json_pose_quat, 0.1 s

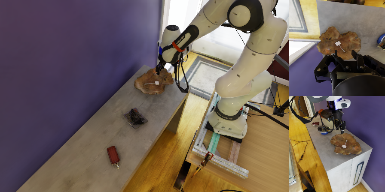R 465 -138 179, 14 -1 -99, 3 100 0, 62. Camera 135 698 1032, 30 -54 -79, -88 -48 0
{"arm": {"position": [0.465, -0.138, 0.179], "rotation": [0.070, 0.015, 0.997, -0.002], "gripper": 0.062}}

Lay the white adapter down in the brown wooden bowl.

{"done": true}
